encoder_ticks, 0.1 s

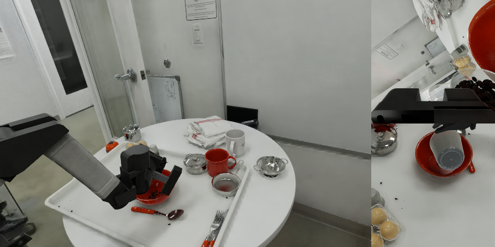R joints -14 151 83 58 -44 116, 584 9 197, 85 51 -13, -38 41 -83, 8. Camera 147 -520 587, 72 54 -44, 54 -83 -13
1892,3763,2987,2703,1542,3367,8

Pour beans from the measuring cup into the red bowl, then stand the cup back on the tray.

1950,3640,2898,2612,1647,3148,0
